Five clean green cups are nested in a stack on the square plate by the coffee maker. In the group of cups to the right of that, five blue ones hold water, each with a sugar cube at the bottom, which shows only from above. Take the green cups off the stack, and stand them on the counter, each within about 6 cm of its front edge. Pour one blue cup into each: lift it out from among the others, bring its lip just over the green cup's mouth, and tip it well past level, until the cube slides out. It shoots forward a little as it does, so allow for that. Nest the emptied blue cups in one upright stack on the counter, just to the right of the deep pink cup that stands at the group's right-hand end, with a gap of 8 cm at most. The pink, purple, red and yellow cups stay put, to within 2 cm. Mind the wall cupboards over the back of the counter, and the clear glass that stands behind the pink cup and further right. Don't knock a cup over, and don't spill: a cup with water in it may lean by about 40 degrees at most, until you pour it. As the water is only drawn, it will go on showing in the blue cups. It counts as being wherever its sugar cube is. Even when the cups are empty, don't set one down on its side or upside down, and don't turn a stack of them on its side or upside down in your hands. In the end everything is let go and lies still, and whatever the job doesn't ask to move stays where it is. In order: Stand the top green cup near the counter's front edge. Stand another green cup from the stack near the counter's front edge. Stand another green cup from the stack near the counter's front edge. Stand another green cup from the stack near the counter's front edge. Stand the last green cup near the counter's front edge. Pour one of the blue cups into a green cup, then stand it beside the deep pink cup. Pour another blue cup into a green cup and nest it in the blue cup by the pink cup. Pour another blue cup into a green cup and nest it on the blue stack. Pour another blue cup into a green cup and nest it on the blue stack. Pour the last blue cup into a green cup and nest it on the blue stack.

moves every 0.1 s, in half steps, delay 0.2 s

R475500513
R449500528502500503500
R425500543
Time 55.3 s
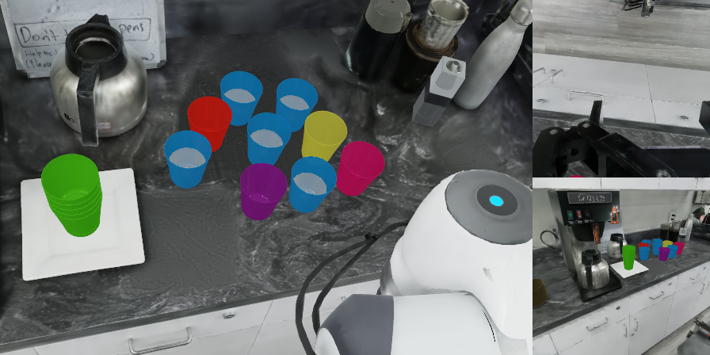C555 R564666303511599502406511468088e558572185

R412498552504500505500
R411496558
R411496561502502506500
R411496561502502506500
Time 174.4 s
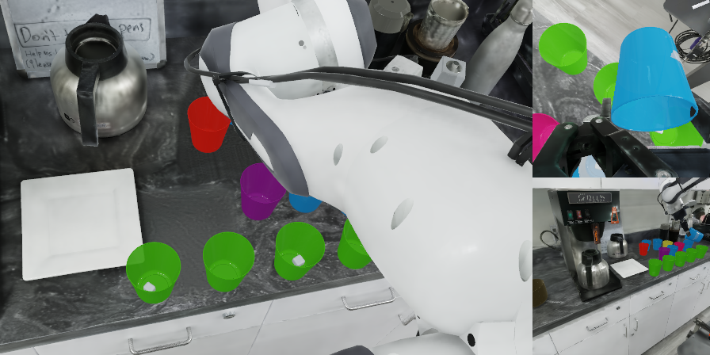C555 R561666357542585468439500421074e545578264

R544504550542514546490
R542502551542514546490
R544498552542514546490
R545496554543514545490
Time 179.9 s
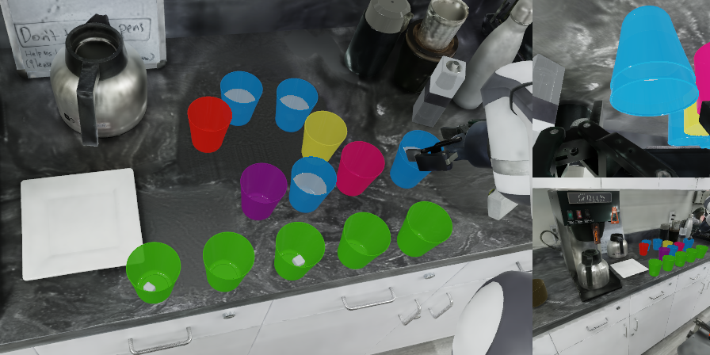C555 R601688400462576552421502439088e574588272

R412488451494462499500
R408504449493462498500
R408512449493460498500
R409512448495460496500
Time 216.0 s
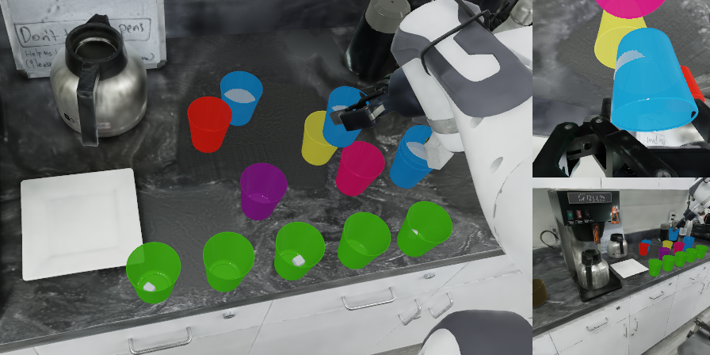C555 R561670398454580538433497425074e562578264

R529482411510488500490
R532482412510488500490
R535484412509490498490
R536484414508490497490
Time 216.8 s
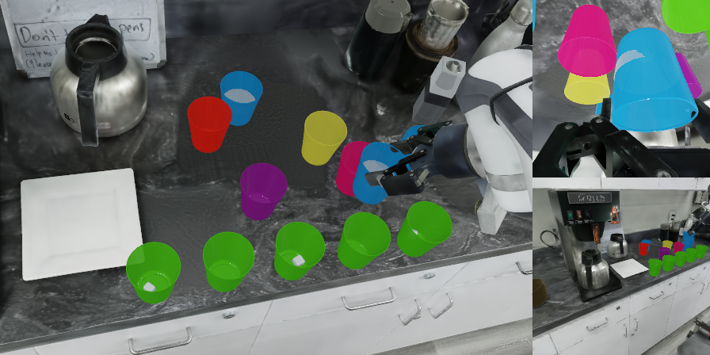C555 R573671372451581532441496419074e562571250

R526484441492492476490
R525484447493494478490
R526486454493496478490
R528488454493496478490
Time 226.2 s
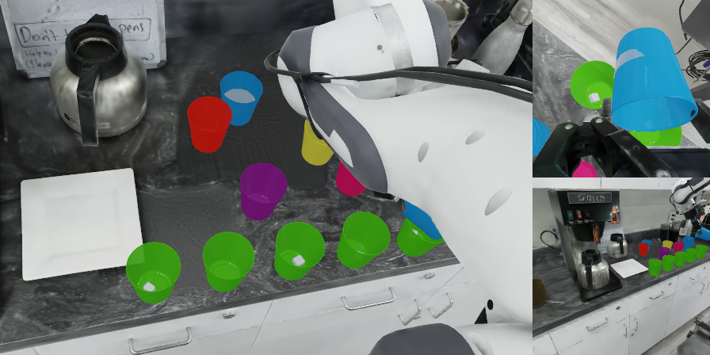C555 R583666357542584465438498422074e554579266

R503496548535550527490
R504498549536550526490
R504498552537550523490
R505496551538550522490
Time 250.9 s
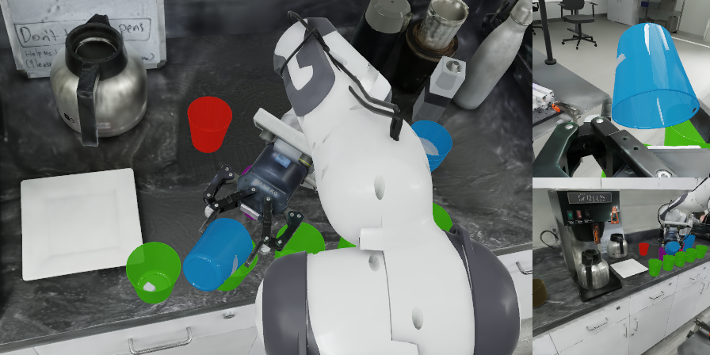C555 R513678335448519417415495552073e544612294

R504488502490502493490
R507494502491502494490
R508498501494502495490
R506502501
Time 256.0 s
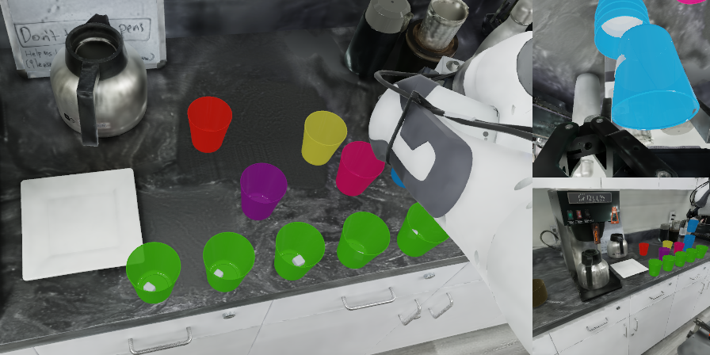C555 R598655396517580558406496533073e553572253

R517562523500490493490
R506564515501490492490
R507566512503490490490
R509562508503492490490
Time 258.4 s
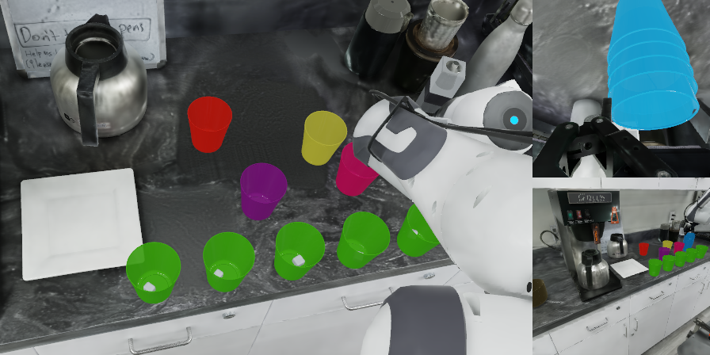C555 R603682402517579558404499529073e556582270

R502494496
R504494495
R504494495
R504494495500500500515
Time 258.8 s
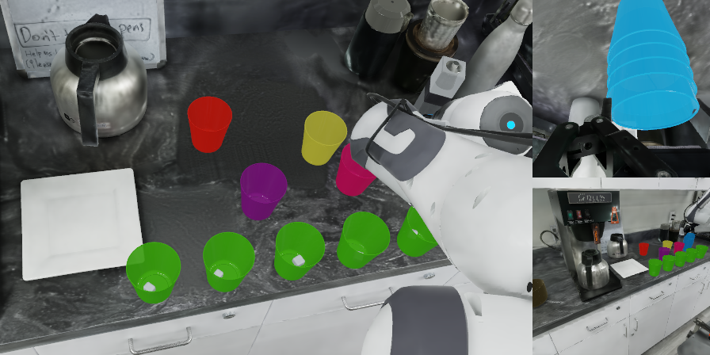C555 R603682401517579559404500528073e556582270

R502496496498500501515
R502496496498500501515
R500500497498500501510
R498478497
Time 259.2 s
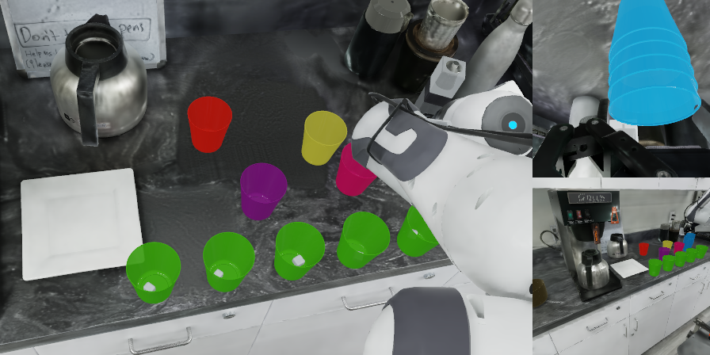C555 R604681401517579559404500528083e556582270

R496454495
R488418484485498503500
R478392474474496509500
R460382455462498513500
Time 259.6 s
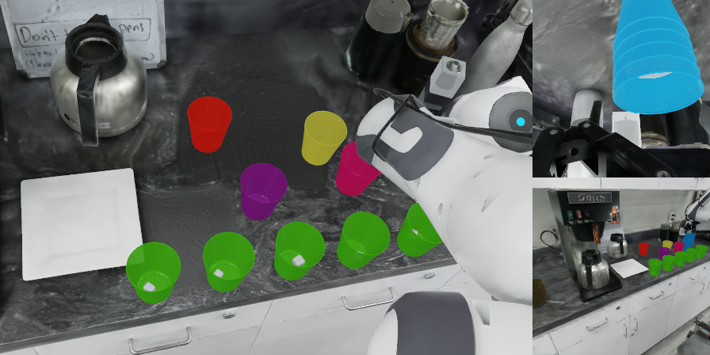C555 R605677401518578560404501527088e556580268

R451384440455498516500
R440402422449498512500
R438418412447498512500
R441436417450500510500
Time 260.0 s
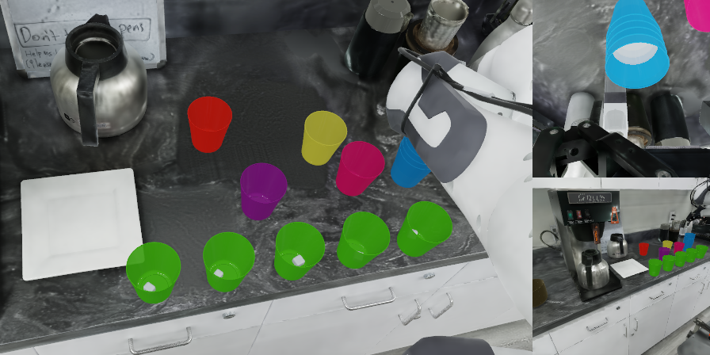C555 R599661394510588546403499522088e555574258

R448450426455502506500
R459460441461502501500
R474476462472504499500
R481480471476506498500
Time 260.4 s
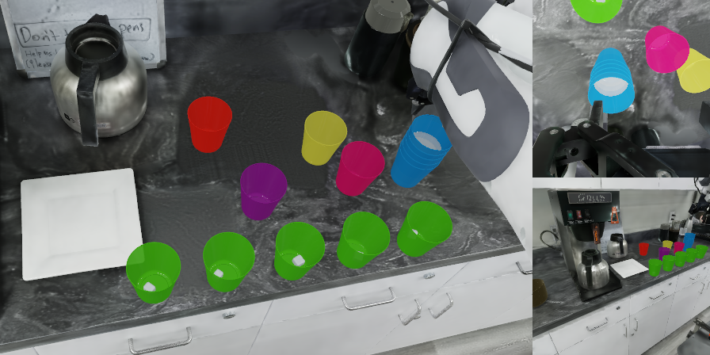C555 R589650380501597524402497518088e555570250

R485482476478506497500
R486482478479506495500
R487482482481506494500
R488484487484506495500
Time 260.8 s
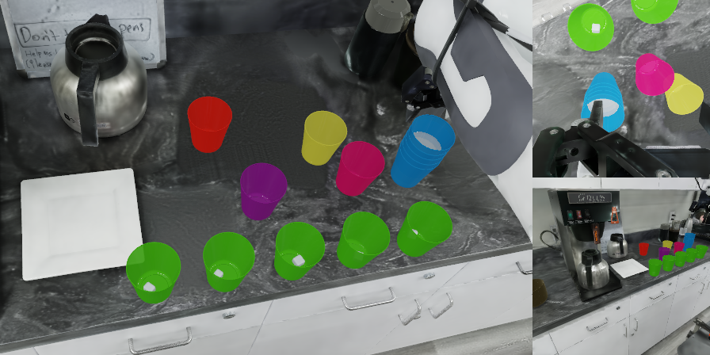C555 R585647373498599513401496516088e555570250

R490486490485506493500
R494486492488508494500
R495488494488508494500
R494488495488508494500
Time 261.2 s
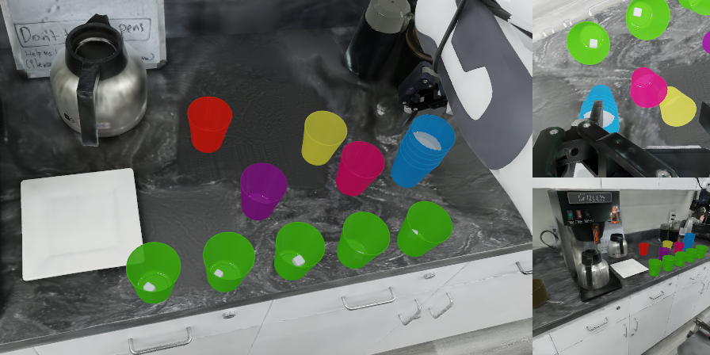C555 R583645370497600507401496515088e554570250

R495488496488508494500
R497492502491508492500
R499494506494508492500
R502498509494508492500
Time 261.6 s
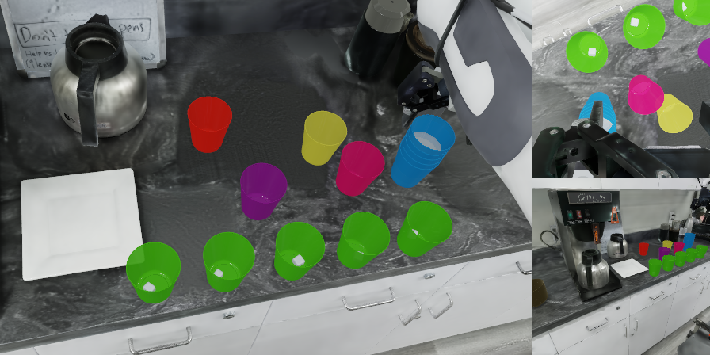C555 R582644368496600503401496515088e554570250

R503498508494508492500
R503498508494508492500
R503498510494508492500
R503498510495506494500
R502502513496504495500
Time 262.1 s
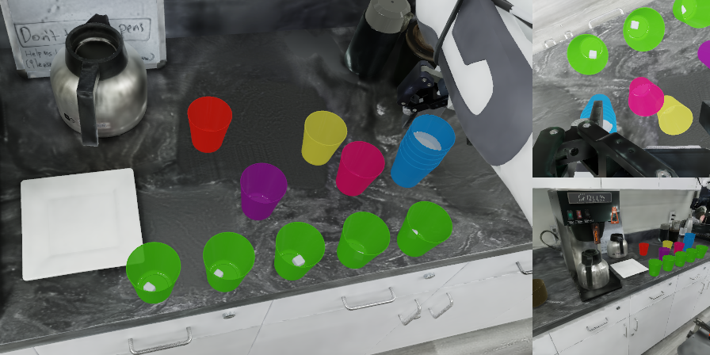C555 R582643367497600502401497516088e554570250

R504504509
R505504506
R504502502
hold
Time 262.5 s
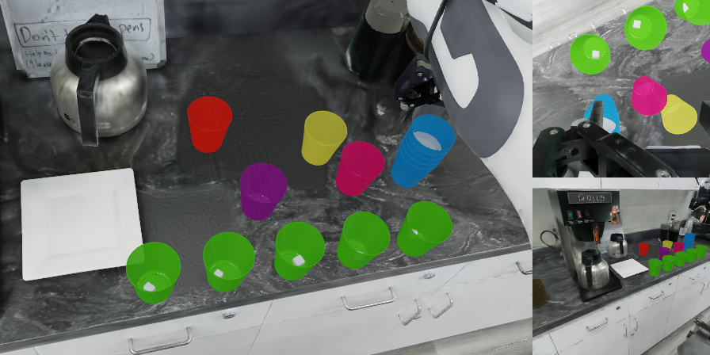C555 R581643369500600500402500518088e553571252

R502498496
R502498496
R499498496
R498498497
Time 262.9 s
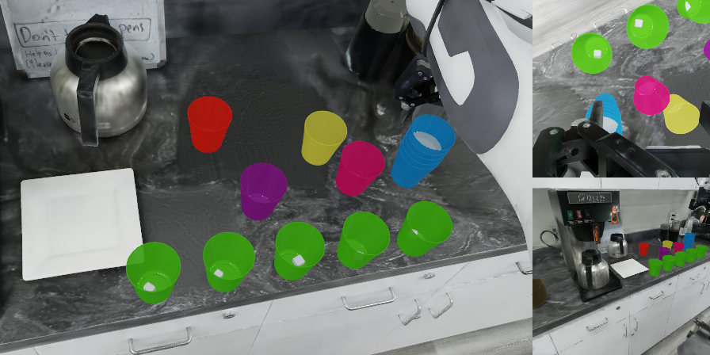C555 R582643369500600500402500518088e553571253

R495498496
R495498496
R495498496
R498498497
R498498497
R498500497
hold
R498502497
R498502497
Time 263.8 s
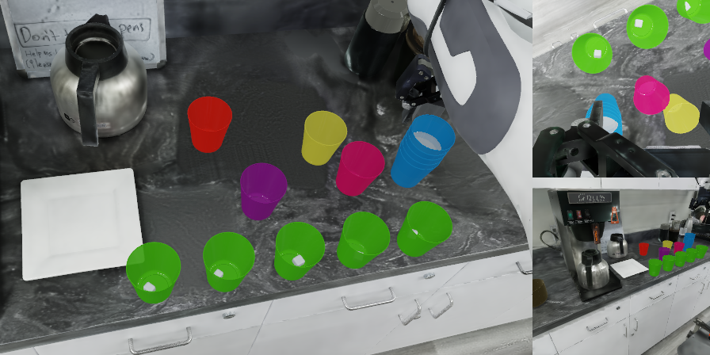C555 R582643369500600500402500518088e553571253

R498504497
R499504498
hold
hold
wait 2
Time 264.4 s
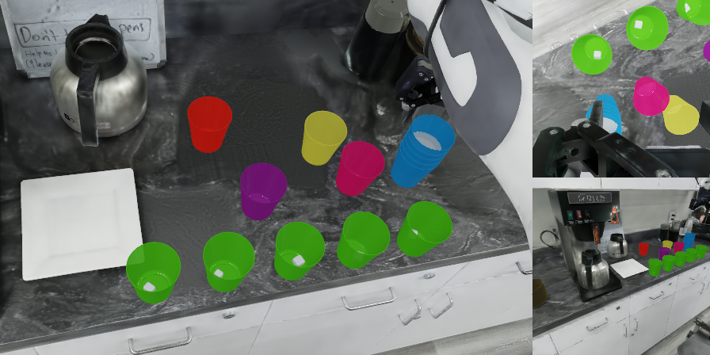C555 R582643369500600500402500518088e553571252

hold
hold
hold
hold
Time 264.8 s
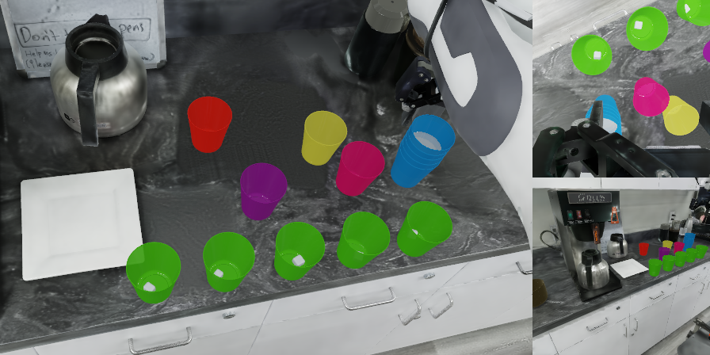C555 R582643368500600500402500518088e553571252

hold
hold
hold
hold
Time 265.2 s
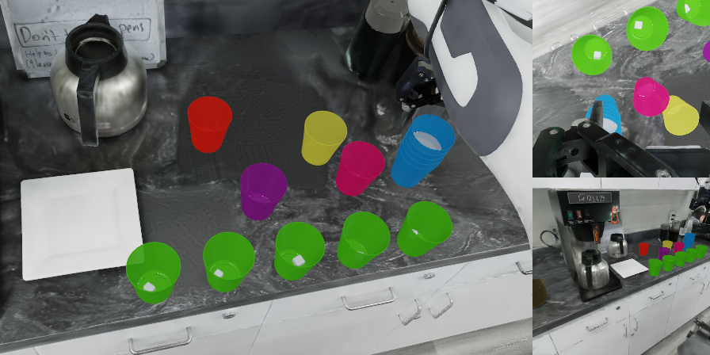C555 R582643368500600500402500518088e553571252

done
